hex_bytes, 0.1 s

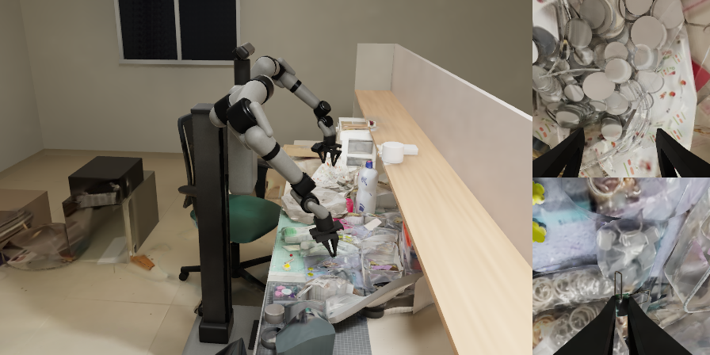R 214 757 1364, 28 95 -9, 95 -27 13, 9. L 292 707 2141, 1 100 1, -70 0 72, 57. Base. Camera 856, 0 34 94, 100 0 0

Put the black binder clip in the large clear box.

8148BA82B7D17F1822FFF8008008008008008005B5800800800
